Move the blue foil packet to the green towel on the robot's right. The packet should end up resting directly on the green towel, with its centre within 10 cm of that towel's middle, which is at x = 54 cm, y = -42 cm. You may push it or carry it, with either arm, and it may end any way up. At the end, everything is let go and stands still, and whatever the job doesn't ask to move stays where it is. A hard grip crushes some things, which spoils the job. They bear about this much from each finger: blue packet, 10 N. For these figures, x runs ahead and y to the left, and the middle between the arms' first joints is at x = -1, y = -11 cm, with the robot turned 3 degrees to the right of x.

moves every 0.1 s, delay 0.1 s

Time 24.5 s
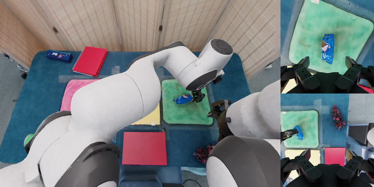C566 R553613268502600504498504400085e550531147 L557663324499600500536500407085e465572251

done
